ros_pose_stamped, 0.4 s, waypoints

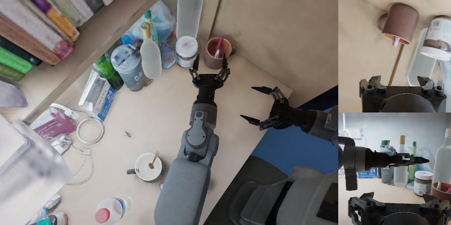R 306 -206 147, 96 16 -23, 16 -99 -1, 103. L 478 -263 184, 42 -90 -7, 85 42 -30, 80. Camera 367 127 800, 17 -24 -96, -82 -57 -1
right_pose: {position: {x: 0.3055, y: -0.2056, z: 0.1466}, orientation: {x: -0.783, y: -0.060, z: -0.617, w: 0.054}}
right_gripper: {position: 0.1031}
left_pose: {position: {x: 0.4776, y: -0.2626, z: 0.1835}, orientation: {x: 0.295, y: 0.671, z: -0.449, w: 0.512}}
left_gripper: {position: 0.0796}

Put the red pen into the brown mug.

finished: true
